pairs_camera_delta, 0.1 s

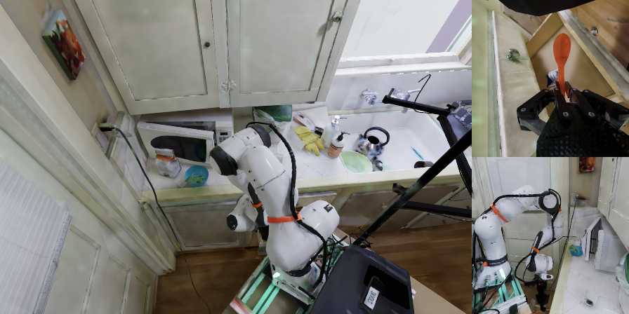R 202 353 1311, 65 18 74, -28 96 0, 19. Camera 1051, 0 -63 -78

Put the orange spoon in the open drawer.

position x=+7 y=+15 z=+38 rotation rx=-1.0 ry=-2.9 rz=-1.7 grip=-19
